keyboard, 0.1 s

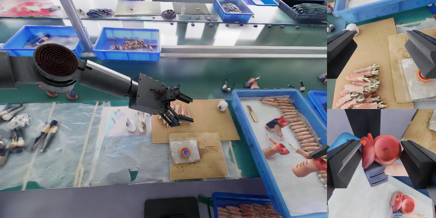R 458 365 64, -60 72 -34, -52 -3 85, 44. L 101 366 227, 81 58 9, -4 20 -98, 57. Camera 563, 4 85 53, 100 -4 0

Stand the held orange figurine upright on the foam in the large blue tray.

R> d7 f22 s6 q1 x44 L> z2
